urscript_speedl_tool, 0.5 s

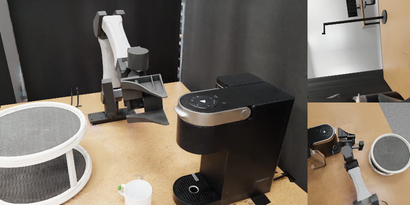R 31 311 580, 17 5 -98, 10 99 7, 74. Camera 603, 1 45 89, 100 -1 0

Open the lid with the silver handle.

speedl(in_tool([0.000, 0.000, -0.001, 0.00, 0.00, 0.01]), a=5)
rq_move(0)
